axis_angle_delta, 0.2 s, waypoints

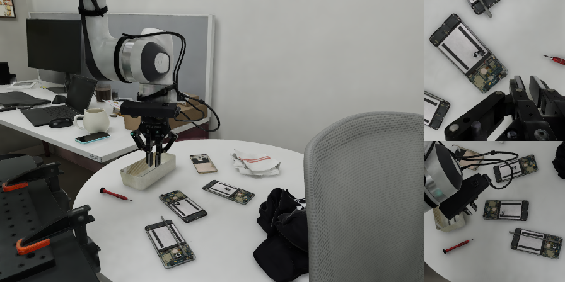R 457 127 120, -10 -9 -99, -72 69 1, 15. Camera 110 -545 465, 59 72 -35, 78 -62 4

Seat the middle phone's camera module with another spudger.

position: 2.1 5.6 -1.1; rotation: 0.03 -0.36 -0.93 11.0; gripper: 1.5
